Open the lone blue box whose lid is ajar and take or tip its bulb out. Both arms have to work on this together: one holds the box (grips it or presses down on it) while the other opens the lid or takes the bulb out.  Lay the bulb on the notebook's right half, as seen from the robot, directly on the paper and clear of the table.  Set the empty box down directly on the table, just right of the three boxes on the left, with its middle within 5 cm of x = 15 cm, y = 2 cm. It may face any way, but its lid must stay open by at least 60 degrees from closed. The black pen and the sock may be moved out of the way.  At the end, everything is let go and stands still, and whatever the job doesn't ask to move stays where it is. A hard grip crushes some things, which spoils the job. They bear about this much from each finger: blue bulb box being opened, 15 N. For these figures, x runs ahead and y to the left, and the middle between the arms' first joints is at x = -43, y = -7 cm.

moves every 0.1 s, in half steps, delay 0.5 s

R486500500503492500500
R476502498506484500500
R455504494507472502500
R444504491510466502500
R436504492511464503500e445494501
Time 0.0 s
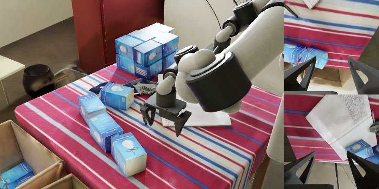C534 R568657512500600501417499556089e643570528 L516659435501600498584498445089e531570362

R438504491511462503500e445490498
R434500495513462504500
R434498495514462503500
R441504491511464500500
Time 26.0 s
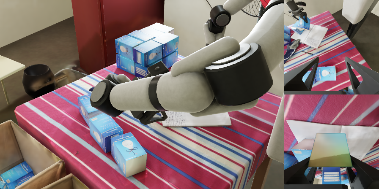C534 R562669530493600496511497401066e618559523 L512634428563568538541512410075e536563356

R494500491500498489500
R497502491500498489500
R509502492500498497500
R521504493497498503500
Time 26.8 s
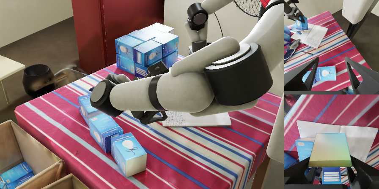C534 R557666530516599499512497401066e605563521 L512634428563568538541512410075e536563356

R533502499498498507500
R537504501498498507500
R540500503498500510500
R545502503498500513500
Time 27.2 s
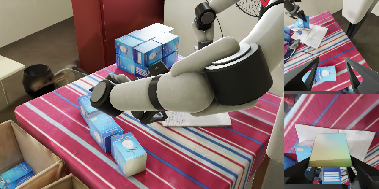C534 R562666529512599497512496401066e612562523 L512634428563568538541512410075e536563356

R549502505498500513500
R549500505500498511500
R540484501500500514500
R527472496500502514500e562482490
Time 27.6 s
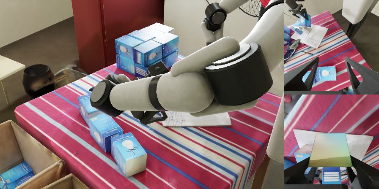C534 R569667529506600495512494401066e620560524 L512634428563568538541512410075e536563356

R517470497500502511500
R511478497500502508500
R507482496498500507500
R504482493500500506500
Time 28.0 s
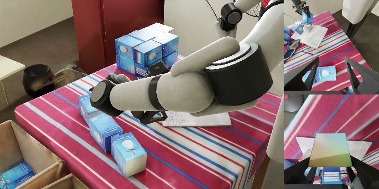C534 R578667530498600495513495401066e631557523 L512634428563568538541512410075e536563356

R507486493499500504500
R506488492
R504490496499500504500
R504490490
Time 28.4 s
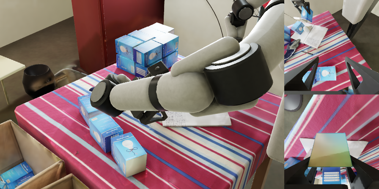C534 R582662530491599495511496401066e640554522 L512634428563568538541512410075e536563356

R504490490499498504500
R503490492
R503494494
R502498493
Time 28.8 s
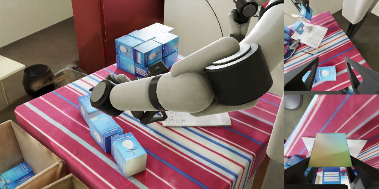C534 R583660530488599496510497401066e643552520 L512634428563568538541512410075e536563356

R502500490
R502500490
R500500492
R501500496
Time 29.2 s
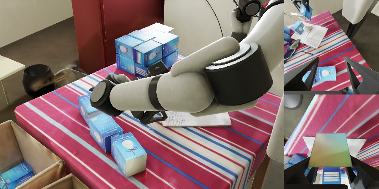C534 R583658530486599496509498400066e646551519 L512634428563568538541512410075e536563356

hold
hold
hold
hold
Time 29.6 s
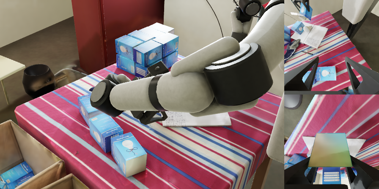C534 R584658530486599496510497401066e646551519 L512634428563568538541512410075e536563356

R482494493503510503500
R465486487503518506500
R445478481506524509500
R435472482508528509500
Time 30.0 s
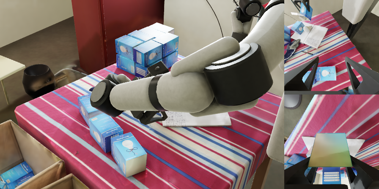C534 R584658529486599495510497401066e646551519 L512634428563568538541512410075e536563356

R451480481506522506500
R447482479506520506500
R441482479507528507500
R439482478506522509500
R441490474504518507500
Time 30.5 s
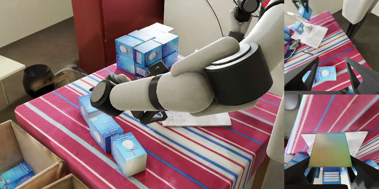C534 R575655526480598501493499400066e645550519 L512634428563568538541512410075e536563356

R438498477506520506500
R428498469507520507500
R431506467506518506500
R433510465503518506500
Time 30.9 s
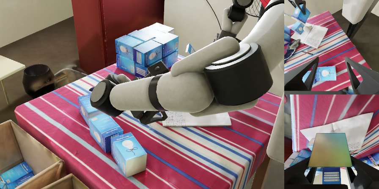C534 R566652523477597507478502402066e642550520 L512634428563568538541512410075e536563356

R430510465503518506500
R454508478501512501500
R454508481501514501500
R442510481504518504500
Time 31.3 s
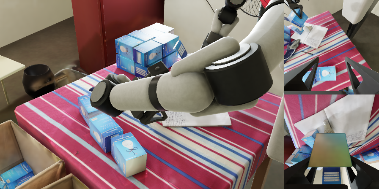C534 R554650519473595515464505407066e635551521 L512634428563568538541512410075e536563356

R428510472506520506500
R454508470501512501500
R454508475501512501500
R444510479504518504500
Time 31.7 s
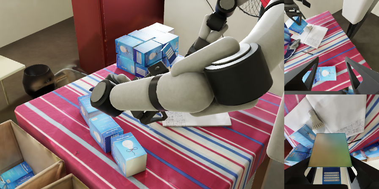C534 R542651512471594519455504411066e626555523 L512634428563568538541512410075e536563356

R428510472506522506500
R454510467501512501500
R454510472501512501500
R445510478503520503500
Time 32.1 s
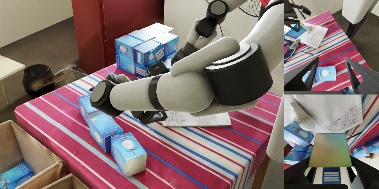C534 R531653508470592525444505417066e615560523 L512634428563568538541512410075e536563356

R430510471503522506500
R454508464500510503500
R455510468501512501500
R445508478503520503500
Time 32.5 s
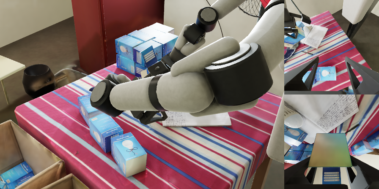C534 R519654503470590532435505424066e605565522 L512634428563568538541512410075e536563356

R430508471503522506500
R454508464500510503500
R454510467501512501500
R444510477503518503500
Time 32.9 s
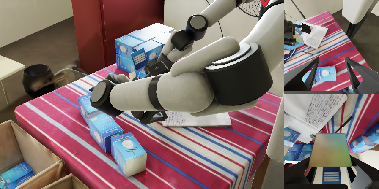C534 R509655499470588536428503431066e596570519 L512634428563568538541512410075e536563356

R431510472506522506500
R459508464501510501500
R462522467499508501500
R455536482500514503500
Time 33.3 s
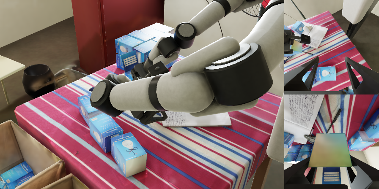C534 R498656494471587541420502440066e587576513 L512634428563568538541512410075e536563356

R469534491501512501500
R485544479
R486554488
R492550500
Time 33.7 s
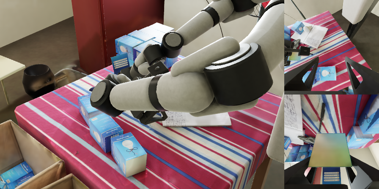C534 R488658490473585546414500448066e578582505 L512634428563568538541512410075e536563356

R500548497
R497542500
R494536494
R497534491
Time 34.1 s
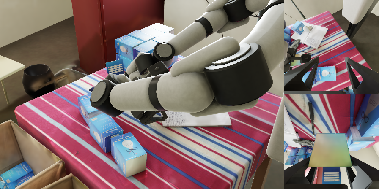C534 R481666489474583549411499453066e573589498 L512634428563568538541512410075e536563356

R497526494
R497516494
R499512493
R499510493
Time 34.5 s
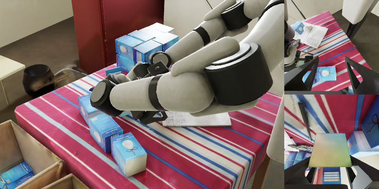C534 R481675491475584549411500454066e572593495 L512634428563568538541512410075e536563356

R499514493
R499514496
R499508496
R499508493
